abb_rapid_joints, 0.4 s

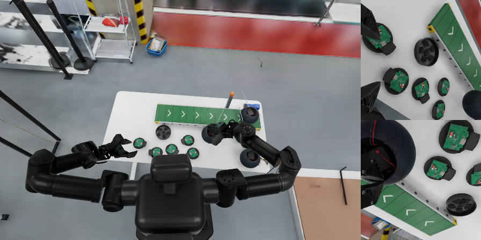R joints -64 -82 82 -116 16 -5 33, 464 -249 165, 46 41 -79, 60 52 61, 5. L joints 14 108 -28 -127 64 -4 -7, 347 244 143, 41 -58 -71, -82 -58 0, 72. Camera -147 -27 1395, 48 -2 -88, -2 -100 1
T_ROB_R: MoveAbsJ [-63.8,-81.7,82.5,-116.0,15.8,-4.6,33.1], vmax, fine, tool0;
T_ROB_R: g_MoveTo 4.6;
T_ROB_L: MoveAbsJ [14.2,108.5,-28.2,-127.3,64.3,-4.0,-7.4], vmax, fine, tool0;
T_ROB_L: g_MoveTo 71.8;

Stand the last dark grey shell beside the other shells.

T_ROB_R: MoveAbsJ [-62.2,-96.9,84.0,-114.6,17.8,-18.7,24.7], vmax, fine, tool0;
T_ROB_R: g_MoveTo 0.0;
